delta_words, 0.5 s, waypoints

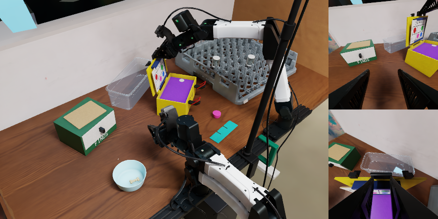R -28 623 1081, -78 58 24, 29 0 96, 30. L -28 727 750, -61 20 77, 79 7 61, 57. Camera 881, 0 66 75, 100 0 0

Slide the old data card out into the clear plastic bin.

R right 80 down 41 near 48 tipaway 6 ccw 4 tipleft 17 close 1 L right 3 up 56 away 86 tipnear 18 cw 29 tipright 11 close 43
